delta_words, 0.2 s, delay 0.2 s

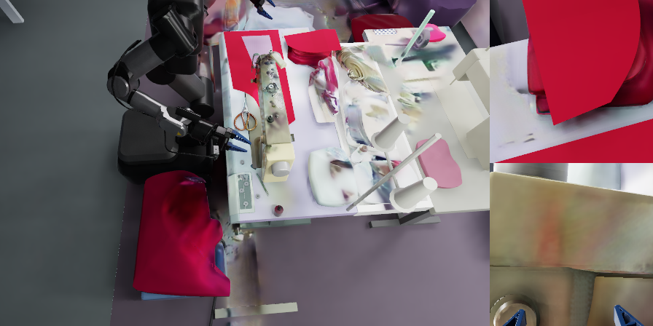R 21 997 569, 94 23 -27, -28 95 -14, 50. L 161 974 1404, 77 62 -14, -18 1 -98, 101. Camera 1175, 1 90 44, 100 -1 0

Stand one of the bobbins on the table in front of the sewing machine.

R right 6 down 42 near 53 tipaway 3 cw 7 tipleft 25 close 8
